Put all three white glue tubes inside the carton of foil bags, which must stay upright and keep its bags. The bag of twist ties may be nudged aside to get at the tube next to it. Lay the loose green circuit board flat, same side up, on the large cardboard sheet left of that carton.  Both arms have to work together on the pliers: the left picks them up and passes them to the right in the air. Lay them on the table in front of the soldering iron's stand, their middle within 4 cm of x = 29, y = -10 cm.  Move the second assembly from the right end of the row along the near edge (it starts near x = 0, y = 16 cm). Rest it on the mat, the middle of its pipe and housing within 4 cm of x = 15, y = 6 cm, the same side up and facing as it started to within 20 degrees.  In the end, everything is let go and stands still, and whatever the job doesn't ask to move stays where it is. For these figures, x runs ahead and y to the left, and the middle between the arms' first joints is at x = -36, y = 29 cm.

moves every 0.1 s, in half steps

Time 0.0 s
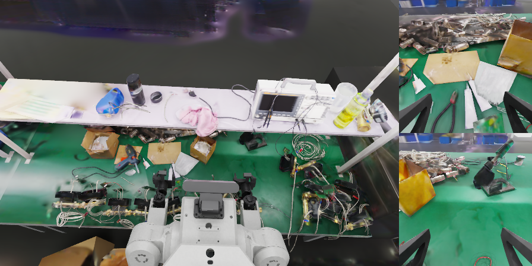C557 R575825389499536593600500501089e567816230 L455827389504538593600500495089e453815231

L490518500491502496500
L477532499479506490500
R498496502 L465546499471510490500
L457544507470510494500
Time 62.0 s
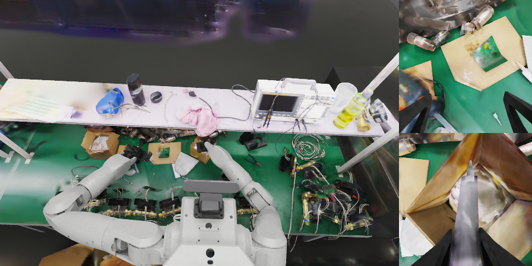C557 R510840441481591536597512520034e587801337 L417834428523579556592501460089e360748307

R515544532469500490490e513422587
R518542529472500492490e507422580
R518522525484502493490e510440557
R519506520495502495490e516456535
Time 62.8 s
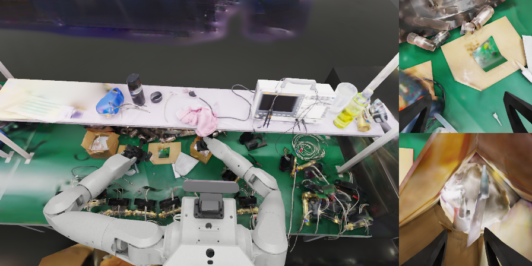C557 R511846443484595526598511518046e593787350 L417834428523579556592501460089e360748307

R514436497531502503500
R516422501538504506500
R497436478528502508500
R481452459516500509500e545482492
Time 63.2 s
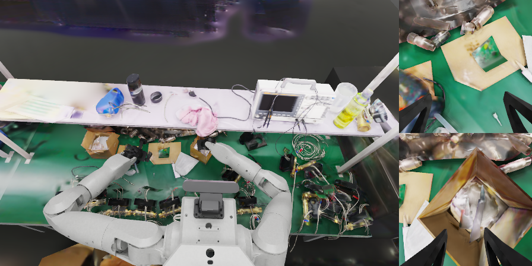C557 R511831442480586547597513519046e605784348 L417834428523579556592501460089e360748307

R469478451502498508500e526480505
R464482457495494505500
R463478469497496505500
R458490466499496504500
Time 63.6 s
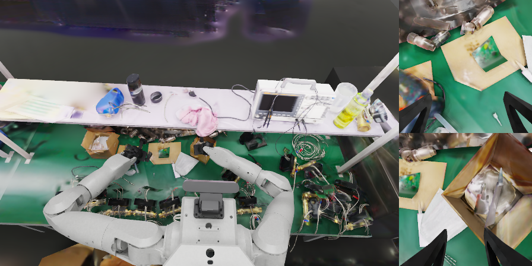C557 R504829432475586544596517521046e607783347 L417834428523579556592501460089e360748307

R453510455499494504500e495496507
R451522451501494504500e493496508
R458528458504496501500
R461524470510498500500
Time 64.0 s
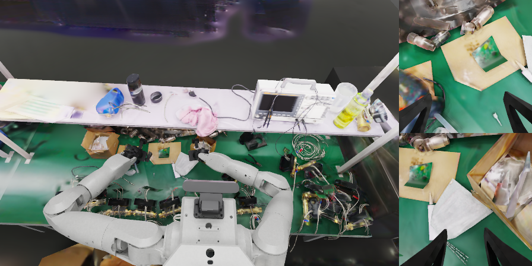C557 R496833424472585546595518525046e605784348 L417834428523579556592501460089e360748307

R459532464510498500500
R457544454508496500500
R459548454508496500500e485514495
R461544459510496500500e483512498
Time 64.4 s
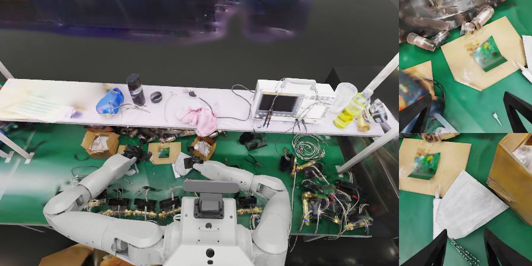C557 R488843415472582550595516528046e602788345 L417834428523579556592501460089e360748307

R462536465510496500500
R459528472513498501500
R460536466510498500500
R459540462508498500500
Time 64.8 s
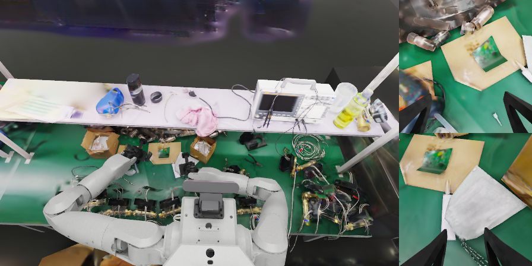C557 R480848409470577557594513531046e598791344 L417834428523579556592501460089e360748307

R476532473
R479524478504500499500
R478520484508500498500
R478520484508500500500
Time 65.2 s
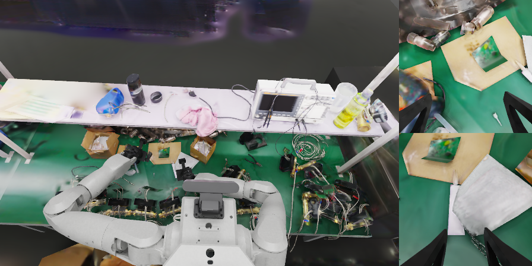C557 R475853404470575559594512533046e595795342 L417834428523579556592501460089e360748307

R483514487
R487516486502498500500
R490514492
R490512494504500499500e488520482
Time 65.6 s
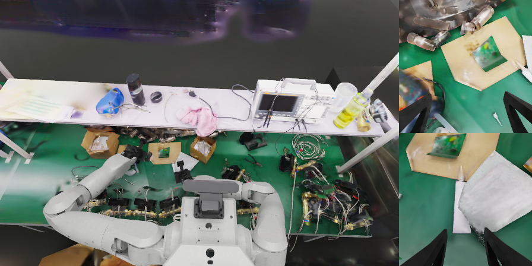C557 R473856402469574560593511534046e592796341 L417834428523579556592501460089e360748307

R488510492e488522480
R491516486502500500500
R491514488
R492510493
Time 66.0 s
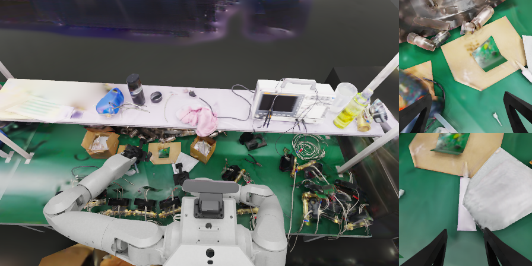C557 R471858400469573561593511535046e591799338 L417834428523579556592501460089e360748307

R494506499
R496504501e493512487
Re496510489
R502504498
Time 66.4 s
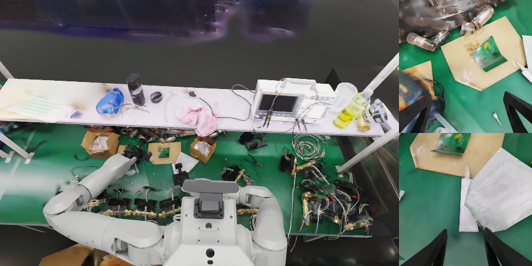C557 R470858399469572562593511534046e590801337 L417834428523579556592501460089e360748307

hold
hold
hold
R500520502
R500536502502498498500
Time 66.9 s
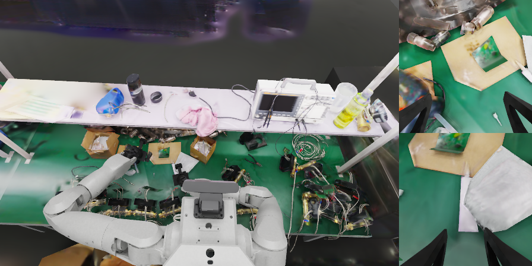C557 R471860400469572562593510535046e589801336 L417834428523579556592501460089e360748307

R501546504
R498546502e485520479
R495542505e483522477
R494542501
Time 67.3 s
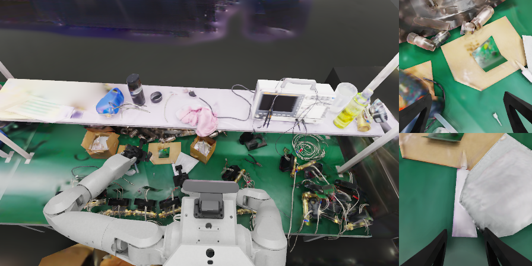C557 R471869401470572562593509535046e587804334 L417834428523579556592501460089e360748307

R493532508
R491518516
R494512511
R499510506
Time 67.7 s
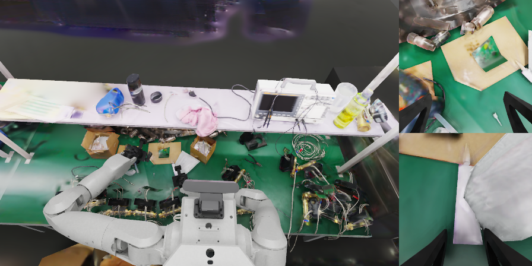C557 R469873402469572562593510535046e584805333 L417834428523579556592501460089e360748307

R503506503498498500460e497510486
R505506503498498498460e499510484
R503508497498500498467
R505508495500502498467
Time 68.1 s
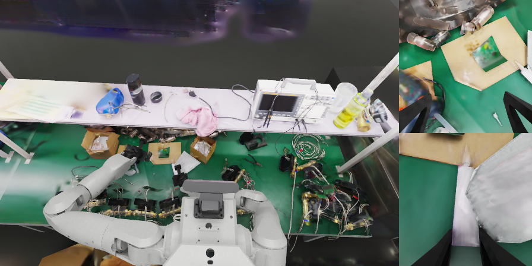C557 R468873403468572561593510536033e583806332 L417834428523579556592501460089e360748307

R494498489500502500467
R481490480
R470470474
R462450474
